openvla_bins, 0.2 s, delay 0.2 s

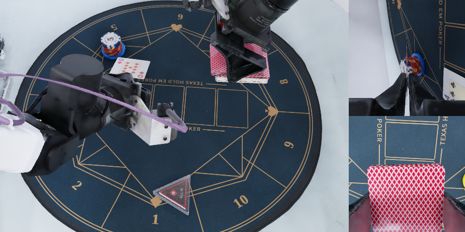R 94 -95 775, -56 47 68, 2 -82 58, 63. L -79 -63 796, 54 -35 77, -10 88 47, 0. Camera 731, 0 -56 -83

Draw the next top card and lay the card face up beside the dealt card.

128 128 128 128 128 128 167 128 131 131 126 128 127 0
